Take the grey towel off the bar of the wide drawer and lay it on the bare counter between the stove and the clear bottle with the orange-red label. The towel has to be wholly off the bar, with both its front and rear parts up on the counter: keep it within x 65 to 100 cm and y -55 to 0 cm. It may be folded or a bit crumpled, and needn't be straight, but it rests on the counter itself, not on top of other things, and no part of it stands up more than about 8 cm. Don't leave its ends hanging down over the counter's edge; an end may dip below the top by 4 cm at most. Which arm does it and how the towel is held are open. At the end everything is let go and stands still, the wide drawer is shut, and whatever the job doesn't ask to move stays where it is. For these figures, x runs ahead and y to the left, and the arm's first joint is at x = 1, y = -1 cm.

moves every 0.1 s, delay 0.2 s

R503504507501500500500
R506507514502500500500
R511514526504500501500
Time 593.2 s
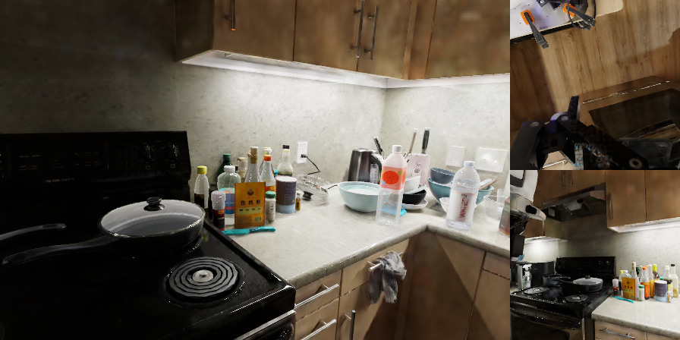C512 R562525296488597481410482461088e659462228

R515519537505500501500
R521525549507500502500
R524529557508500502500
R529535566510500502500
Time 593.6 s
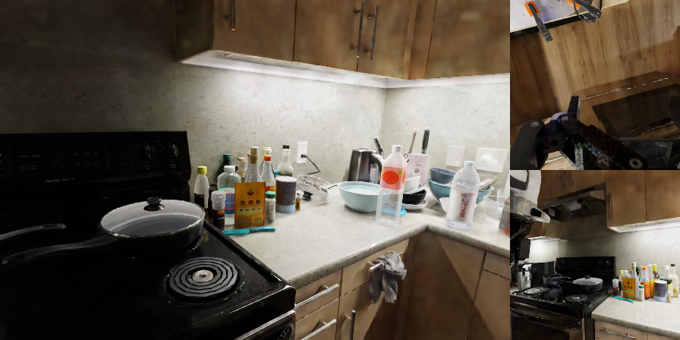C512 R565530304488598485410483461088e657461228

R532538572511500502500
R534542577511500502500
R536544580511500502500
R536545582511500502500
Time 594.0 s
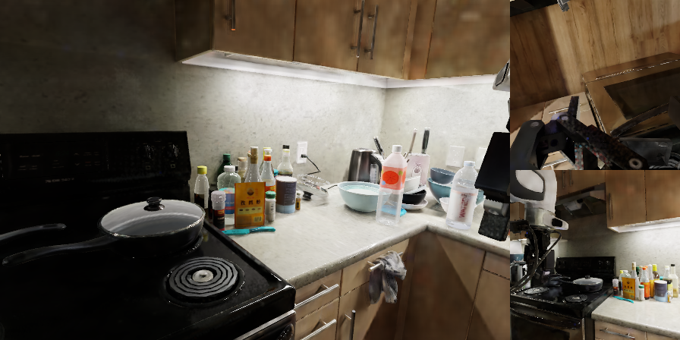C512 R573540324485599496409484460088e653459231

R536545583512500502500
R536546583512500501500
R537546583512500501500
R537547584511499500500
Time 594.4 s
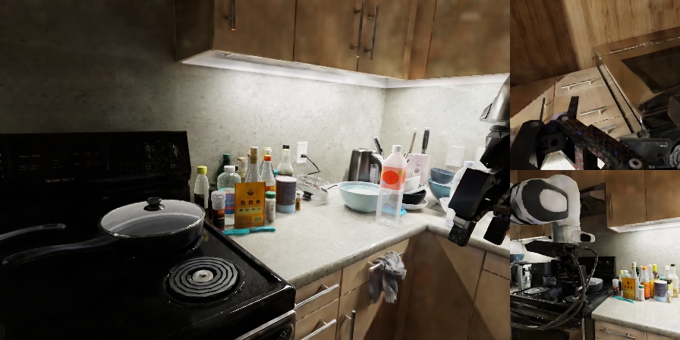C512 R583553347481598508409486460088e646453241

R538547585511499500500
R538546587511500500500
R535546590511500501500
R533545590511500501500
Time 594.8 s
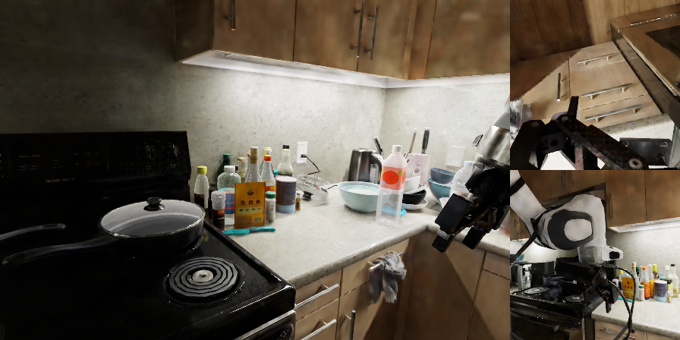C512 R594566370479596520410488459088e638448259

R523534569508499499500
R523531566508499497500
R515522552507499497500
R520524561509500498500
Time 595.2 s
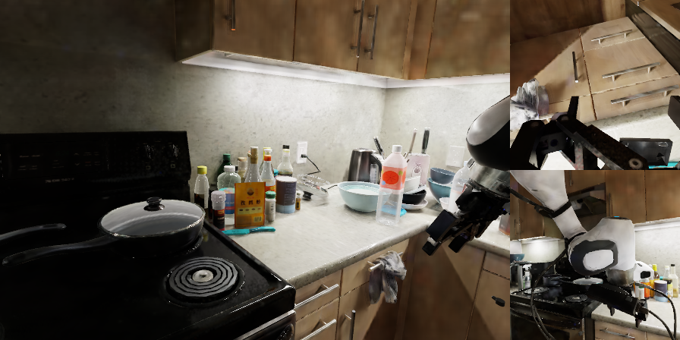C512 R602577389476593528409489459088e627448280

R517519549507500498500
R524526561509500499500
R528533572510500499500
R533540584512500500500
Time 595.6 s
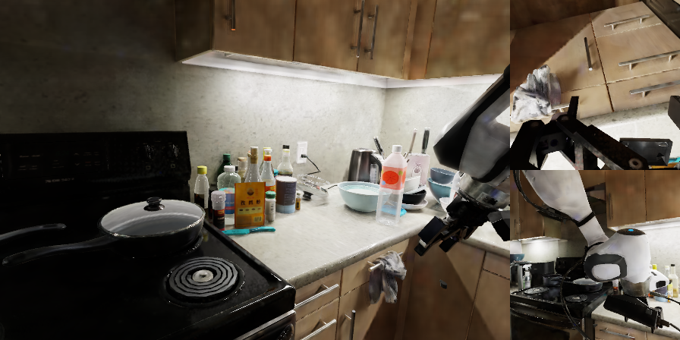C512 R607583402476591534409492459088e617453294

R535547591512499501500
R534551595512499502500
R532550594512499502500
R530548592512499502500
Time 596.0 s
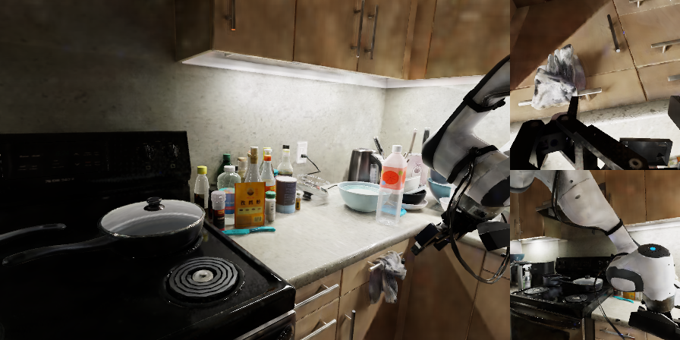C512 R617594423476586545409496459088e612464312

R525542584512499502500
R522537577511499502500
R518530566510499502500
R515525558509500502500
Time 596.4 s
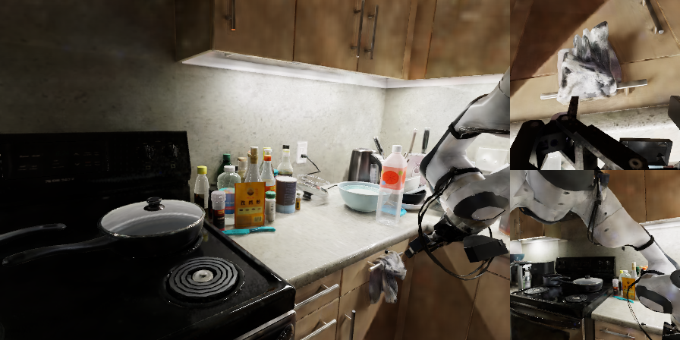C512 R626607444475581553409498459088e612480329

R511518547508500502500
R508513539507499502500
R504507528505499502500
R502502519504499501500
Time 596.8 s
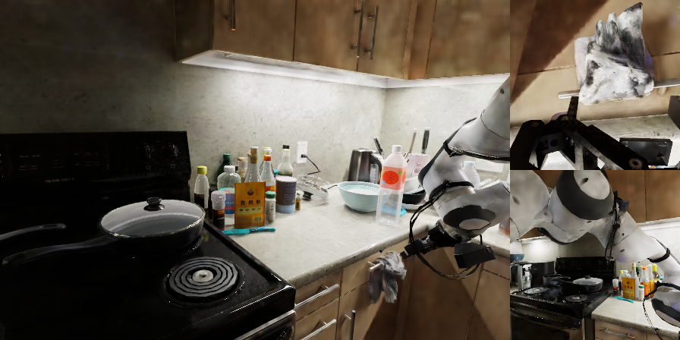C512 R630614456474578557409500460088e614492337

R501499513503499501500
R499497510503499501500
R500497508503500502500
R500498507
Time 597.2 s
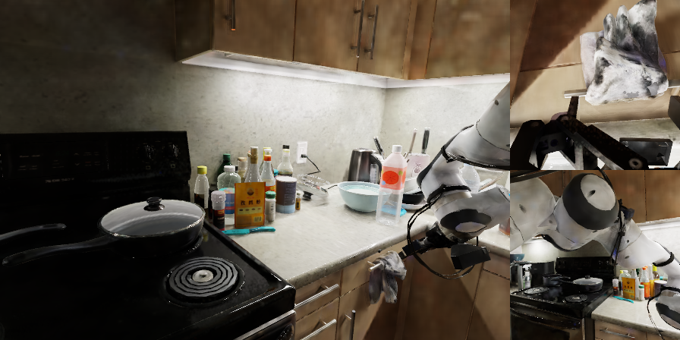C512 R631615459474577558409500459088e615495339

R501499506
R501500504
R500500502
hold
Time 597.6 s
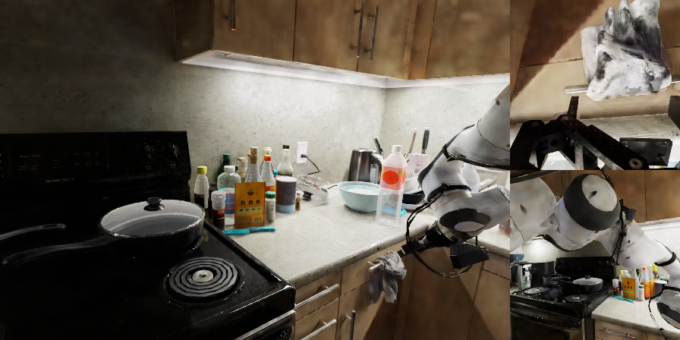C512 R631614461473576560409500459088e616496339

hold
hold
hold
hold
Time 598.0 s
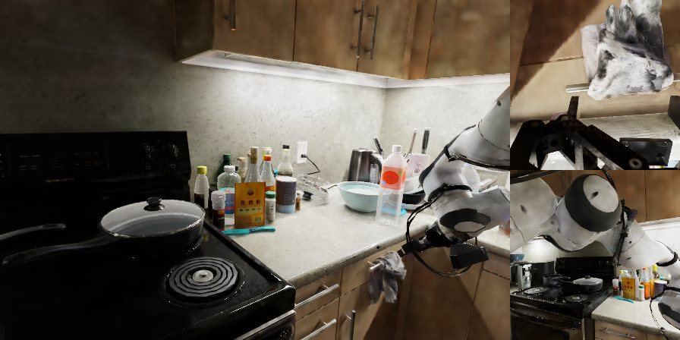C512 R631614461473575560409500459088e617496339

hold
R497510501501495500500
R494521502503491501500
R492529505504489502500
R494532508504490502500
R497526509504492501500
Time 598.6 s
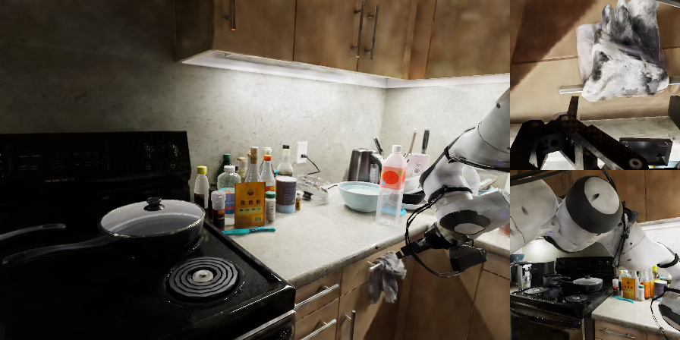C512 R629618461468574560412500453088e617499340

R496520511503495500500
R495514512
R494511512
R495509511
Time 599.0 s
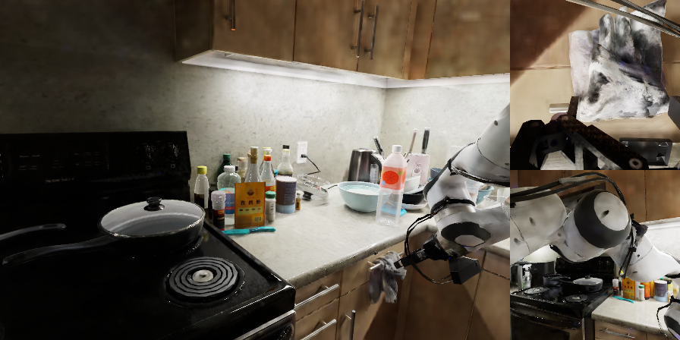C512 R628625463463572559415500447088e619505343

R496509509
R498509509
R498509508
R498509508
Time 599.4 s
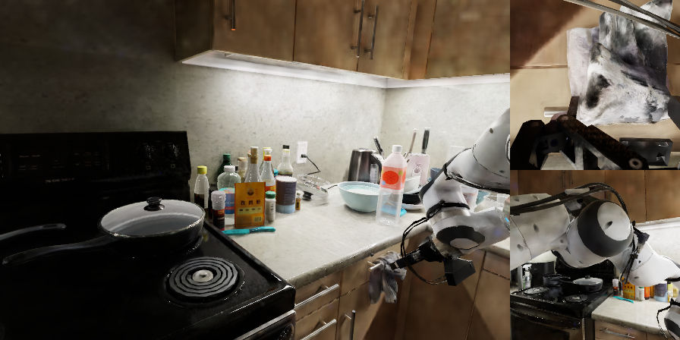C512 R626627465463571559416501446088e619508344

R499507507
R500505505499502501460
R501503504499502501460
R501502503499502501460
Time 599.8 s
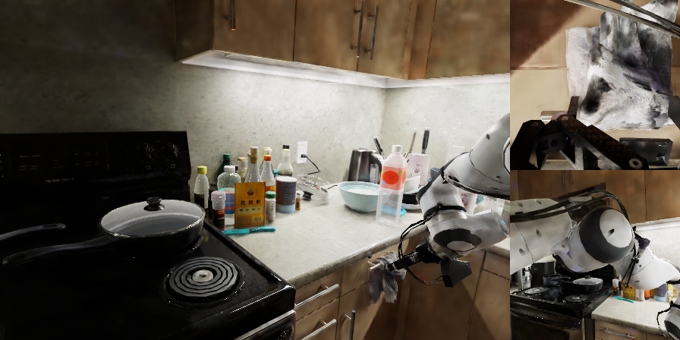C512 R625629466462571560416501445086e619511344

R502502502499502500460
R501501502499502500460
R498500503499502501460
R495498504500501501460
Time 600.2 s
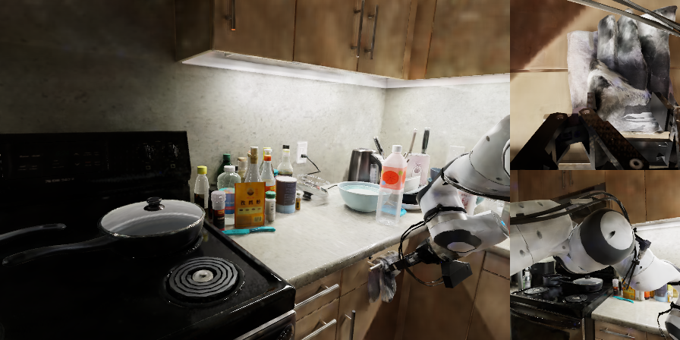C512 R627630466463571559416501446050e620511345

R494496505500501501460
R494496505500501500460
R494496505500500500460
R494496505
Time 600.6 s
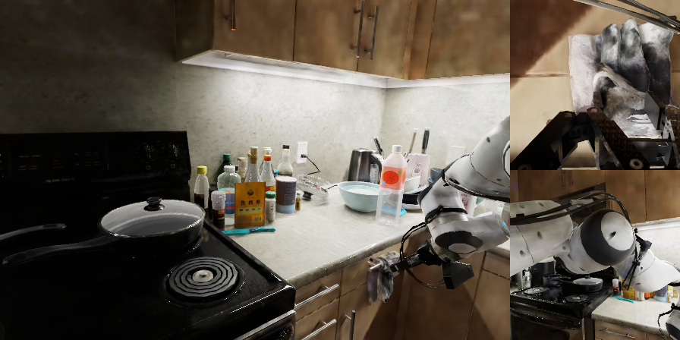C512 R627630466463572559415500447048e620512345

R494496505
R494496505
R494496505
R494496505
R494496505
R494496505
R494496505
R494496505
R494496505
R494496505
R494496505
R495489503
R497482501
R498471499
R499460497
R499446497
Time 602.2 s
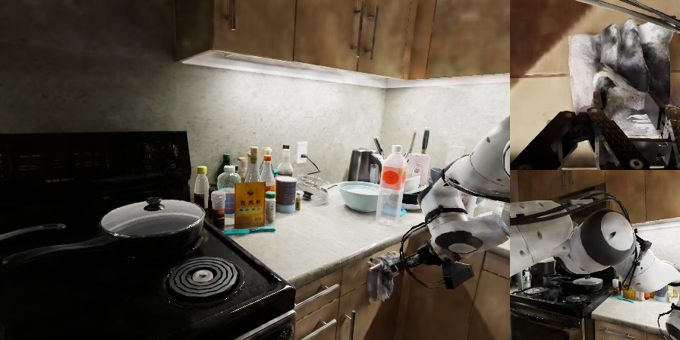C512 R627630466463572559415500447048e620511344

R498435497
R497428496
R497430490
R497430486
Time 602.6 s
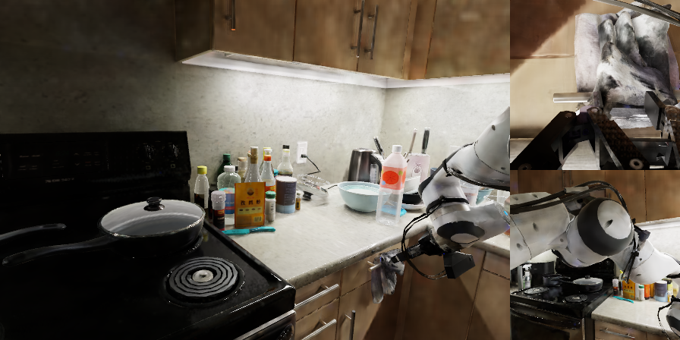C512 R627618468463571560415501447047e620504343

R496421488
R494415488
R493413486
R490414484499500502490
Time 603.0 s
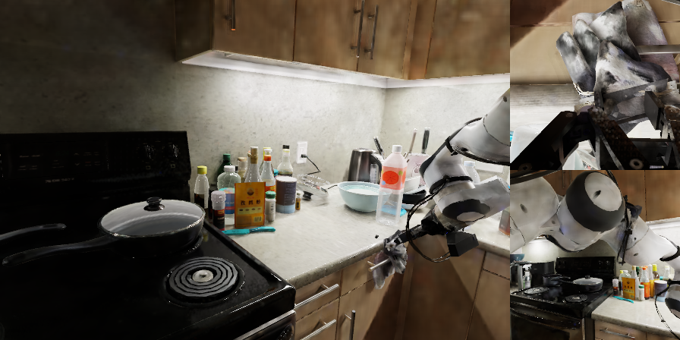C512 R627601469465571561415502448046e619493338

R491418479498501501490
R492422474497503501490
R493423471496504500490
R485426475496506500490
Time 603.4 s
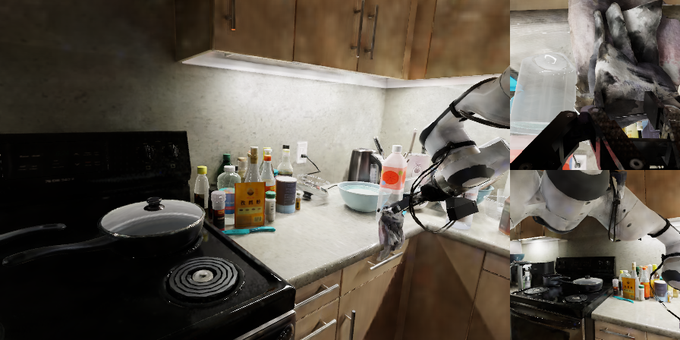C512 R623574471464569563414502449046e617481330

R477428479496508499490
R460448490497508499490
R446468500497508498490
R437492510497508498490
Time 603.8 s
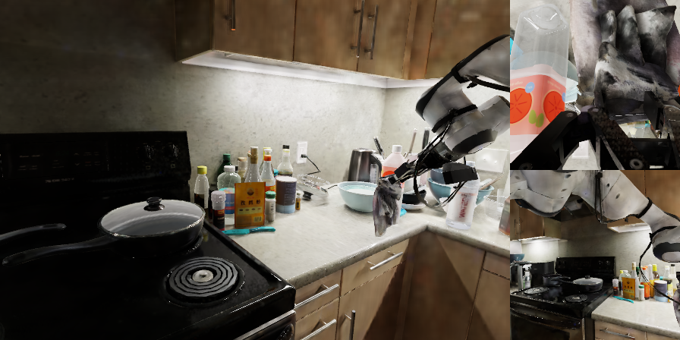C512 R615549471467569565411500454046e613472322

R435507520497508497490
R436514529498508497490
R439517536499507496490
R444516538500507495490
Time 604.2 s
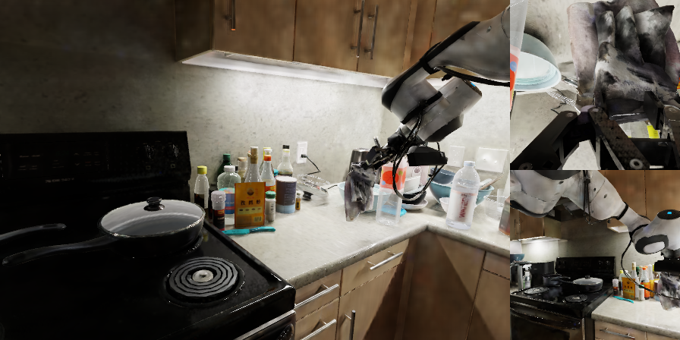C512 R590545474469570565409497460046e605474321

R447513539501507495490
R454510537501506495490
R458509535501505496490
R467508530501504496490
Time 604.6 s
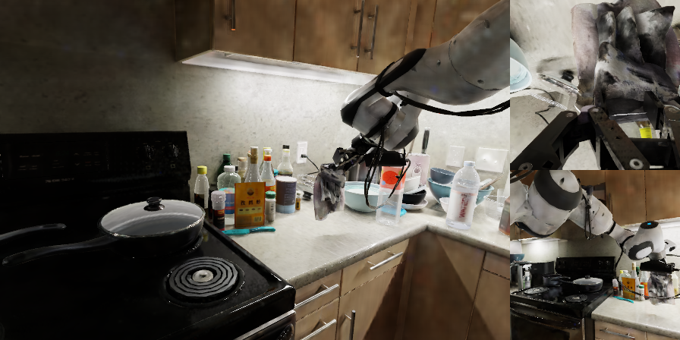C512 R572548482472570565407496464046e596484326

R473508526500503496490
R482507521500502496490
R488505516499502495490
R497504511499501495490
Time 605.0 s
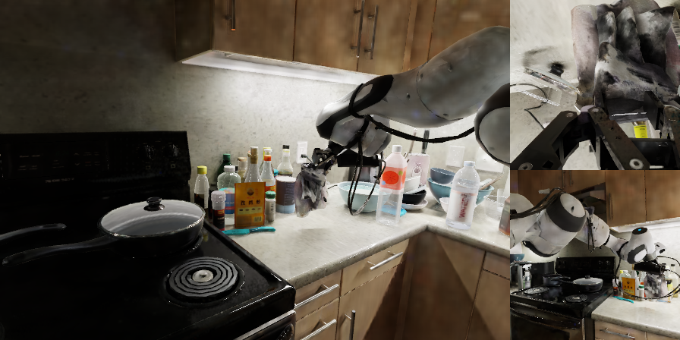C512 R557550489475569568405497469046e591498331

R504503508499501496490
R509502505499501496490
R512502504498500496490
R513502503498500496490
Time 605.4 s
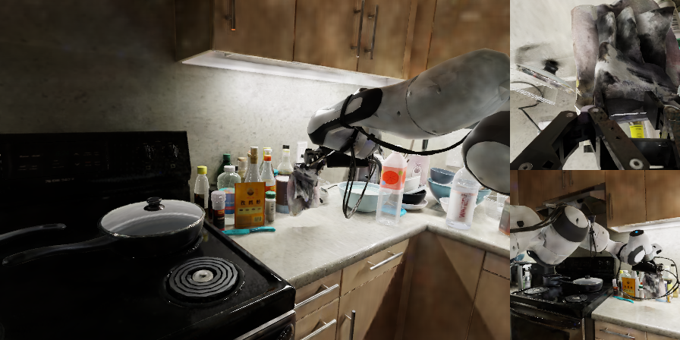C512 R553551492476569569405497469046e591504333

R513502502498500496490
R511502501499501496490
R506502500
R502502499
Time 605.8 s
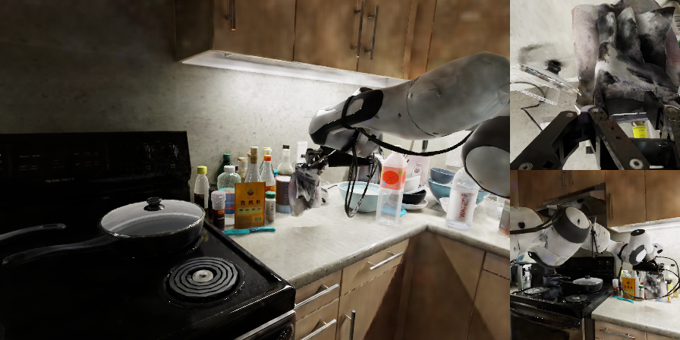C512 R556551492478570568405499470046e591505334

R499501499
R498500499
R498500499
hold
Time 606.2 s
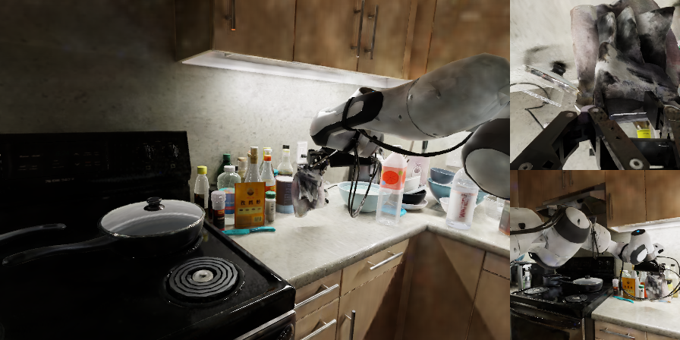C512 R557551493479571568405501470046e591505334

hold
hold
hold
hold
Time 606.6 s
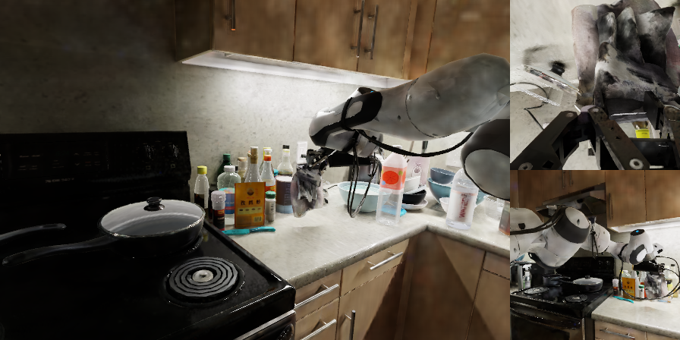C512 R556551492479570568405501470046e591505334

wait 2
R502506495499500500490
R504512491498500500490
R507523484496500500490
R508530477495499499490
R509538469494499499490
R509542462493498499490
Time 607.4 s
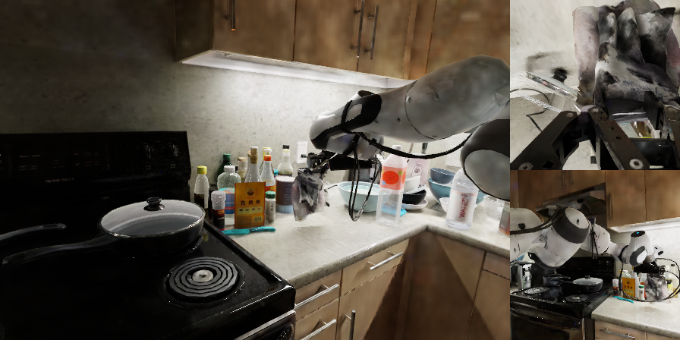C512 R559557491481573566404501471046e590504333

R508546456492498500490
R509550451492498500490
R509551449492498500490
R509552448492498500490
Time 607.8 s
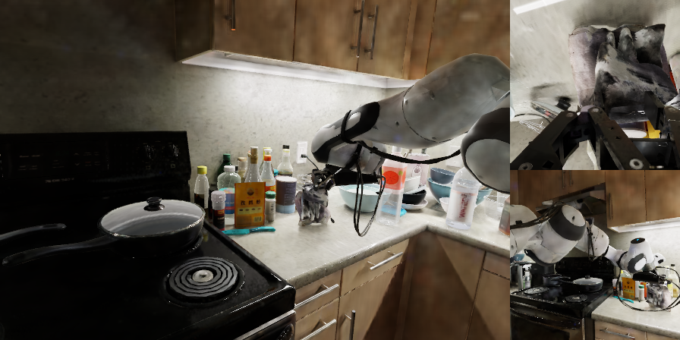C512 R563572483484579560404502471046e588502331

R508548449492498500490
R508545451492497500490
R506536457494497500490
R504529462495498501490
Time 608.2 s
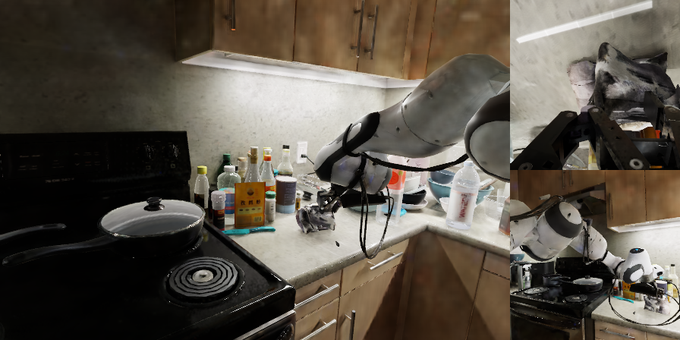C512 R566587473486584553404502471046e587499329

R501520469497498501490
R499513474498498502490
R497505480
R496500484
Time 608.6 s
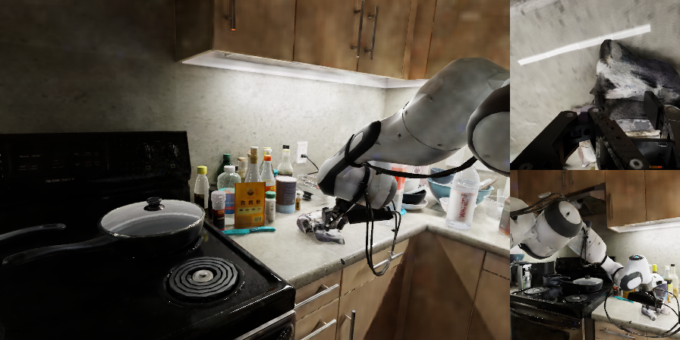C512 R569598465487587547404501471046e586498328

R495496487501498502490
R495495489501498502490
R495495490501498502490
R495496490
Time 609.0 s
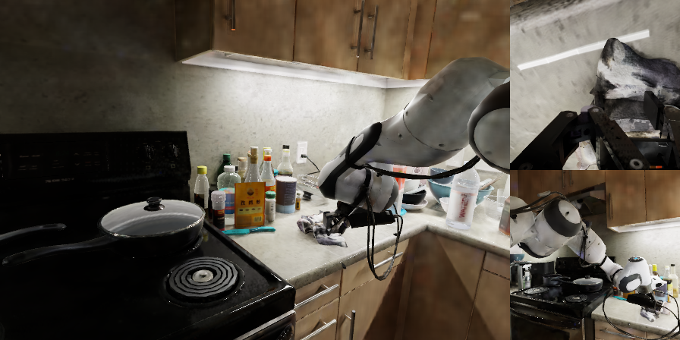C512 R570599463487588547404501471046e586497328

R496496491
R498498493
R500499496
hold
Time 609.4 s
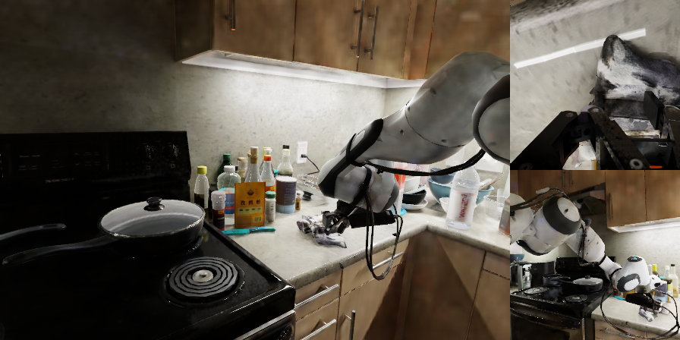C512 R568598461485587547405500469046e586495327

hold
R501501502
R500501503
R500501503
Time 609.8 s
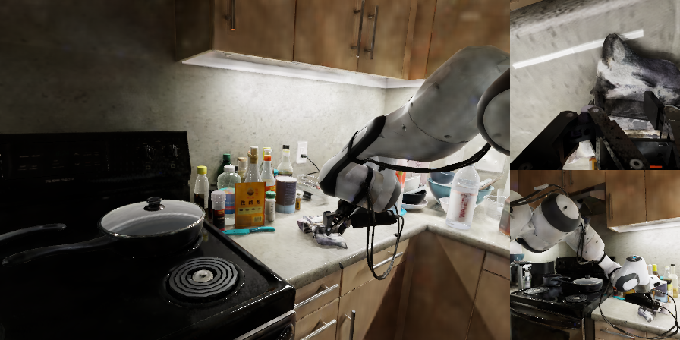C512 R568598460484587547405500469046e587494326

R500501503
R500501503
R500501503
R500501503
R499501502
R499501502
R499501502
R499500502
R499500503
R499501502
R500501502
R500502501
hold
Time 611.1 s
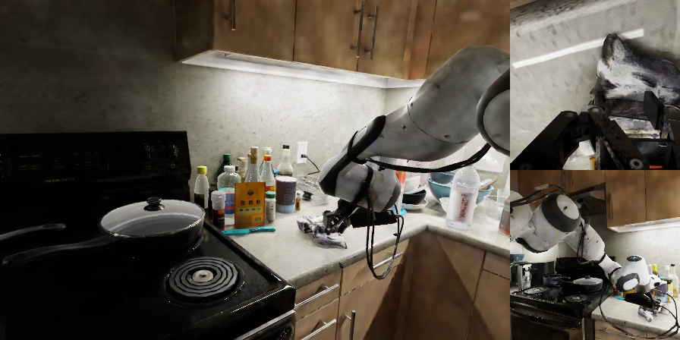C512 R568597461484587547405500469046e587494327

hold
hold
hold
hold
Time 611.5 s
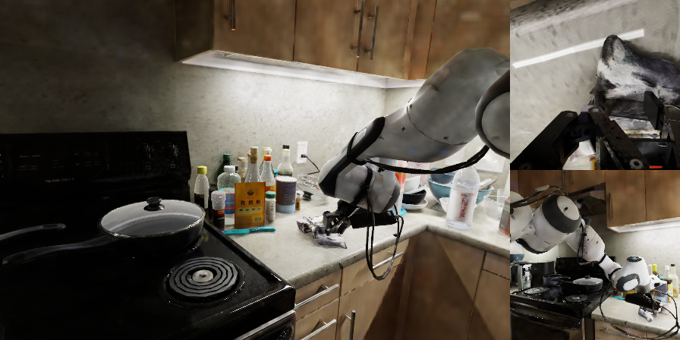C512 R568598461484587547405500469046e587494327

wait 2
R500499500500501500528
R500499500500501500528
R500500500500500500528
R501500500500500500521
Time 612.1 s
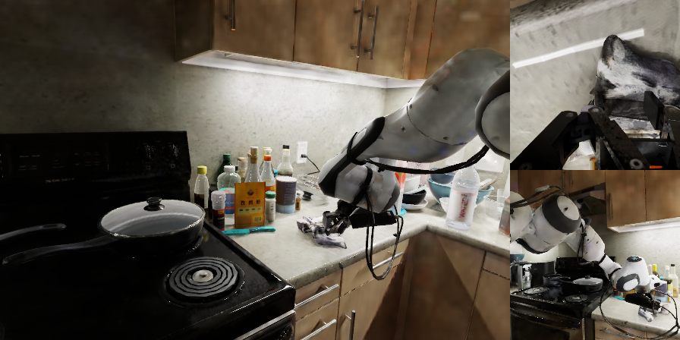C512 R568598461484587547405500469052e587494327

R501500499500500500513
hold
hold
hold
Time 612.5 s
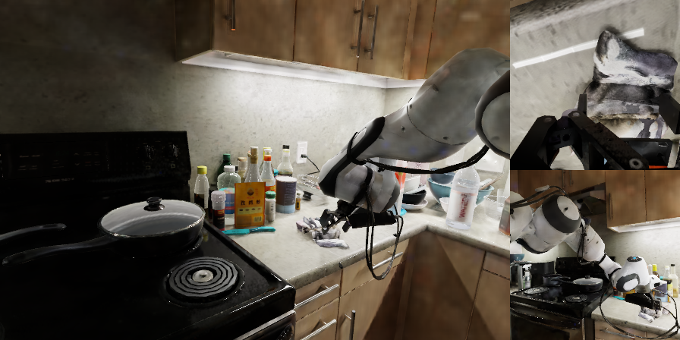C512 R568598461484587547405499469073e587494327

hold
hold
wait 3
R502491494500500500514
R503482489500500500514
